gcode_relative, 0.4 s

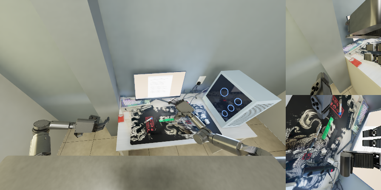R 559 -303 213, 23 15 -96, -97 3 -23, 123, tips -60 -29 152, -103 -169 146, -78 -189 142, -6 -90 64. L 444 380 255, 81 32 -49, 33 -94 -6, 129, tips -62 47 147, -95 192 126, -73 218 119, -11 105 32. Base. Camera 57 -1 947, 69 -1 -72, 0 -100 1

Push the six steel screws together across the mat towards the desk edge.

T1 G91 G1 X0.0 Y0.0 Z0.0 A0.0 B0.0 C0.0 S123.0
M100 (base) 11.7 6.3 -0.1
